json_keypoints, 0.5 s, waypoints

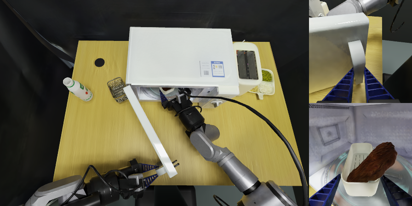R 571 -1 93, 86 49 -18, 50 -87 0, 85. L 203 57 157, 20 -88 -43, -98 -22 1, 23. Camera 296 70 750, 28 0 -96, 0 -100 0
{"right": {"points": [468.1, -59.3, 113.7, 544.7, 44.8, 92.5, 596.8, -46.3, 92.9]}, "left": {"points": [179.3, 162.8, 208.4, 182.0, 52.1, 157.6, 223.7, 61.5, 157.3]}}

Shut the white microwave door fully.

{"right": {"points": [376.2, -90.0, 125.9, 453.0, 14.1, 104.6, 504.9, -77.7, 104.3]}, "left": {"points": [181.9, 162.3, 210.7, 190.8, 52.6, 160.4, 221.0, 59.5, 160.3]}}
